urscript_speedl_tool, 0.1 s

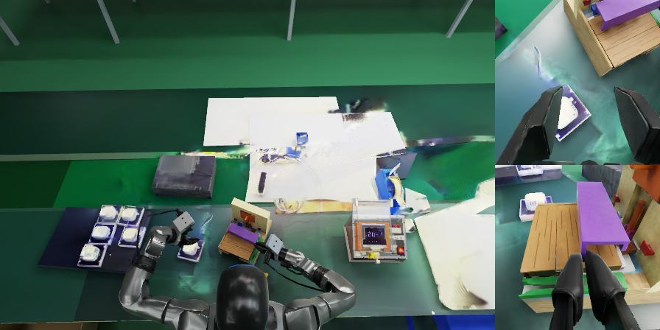R 24 1075 376, -85 30 43, 45 2 89, 4. L -203 992 386, 54 77 34, 61 -8 -79, 45. Camera 1178, -1 82 57, 100 1 0

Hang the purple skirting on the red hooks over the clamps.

speedl(in_tool([-0.007, 0.026, 0.004, 0.09, -0.02, -0.05]), a=5) # right
rq_move(255) # right
speedl(in_tool([0.000, 0.000, 0.000, 0.00, 0.00, 0.00]), a=5) # left
rq_move(112) # left
